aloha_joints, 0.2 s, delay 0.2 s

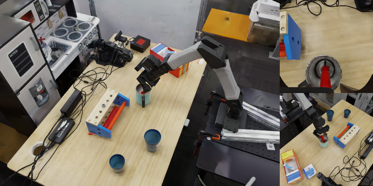R joints -3 122 77 -11 4 6, 474 -30 129, 55 -9 -83, -17 -99 -1, 60. Camera 170 835 1178, 24 -59 -77, -93 -37 -1
[-0.052, 2.130, 1.345, -0.196, 0.062, 0.103, 0.82]

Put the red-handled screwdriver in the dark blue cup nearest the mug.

[-0.050, 2.142, 1.349, -0.204, 0.060, 0.104, 0.50]
